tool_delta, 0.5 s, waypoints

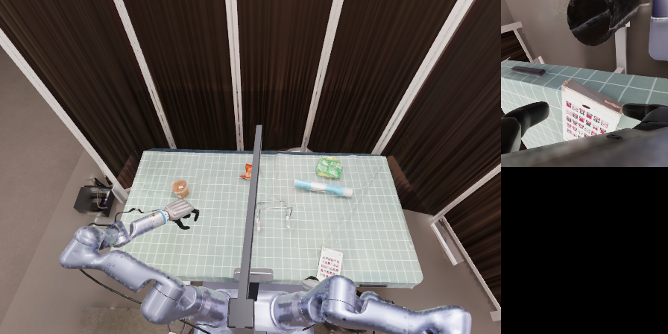R 271 1199 226, 56 80 21, -83 52 19, 67, tips 3 89 125, -5 145 138, -12 84 79, -28 86 69, -45 90 61. L -268 1112 472, 40 87 -31, 60 1 80, 32, tips -6 95 117, 11 125 142, 15 85 84, 32 86 77, 52 89 73. Camera 1269, -1 82 57, 100 2 0

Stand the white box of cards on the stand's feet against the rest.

R539486511512440470493t500501500i500499500 L500500501500500500506t500500500i500499500
